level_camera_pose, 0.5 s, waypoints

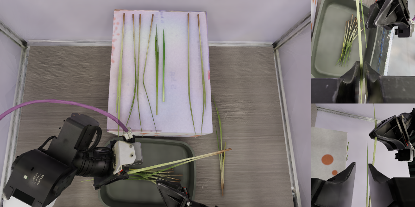R 22 615 -110, -93 -13 35, 1 -95 -31, 21. L -68 561 -66, 74 65 -16, 16 -41 -90, 5. Camera 851, 2 98 21, 100 -2 0
R506654223407487535501405469021 L483640233574565484516459410005

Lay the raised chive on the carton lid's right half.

R503649229407487536501405469052 L483640234574565484516459410002
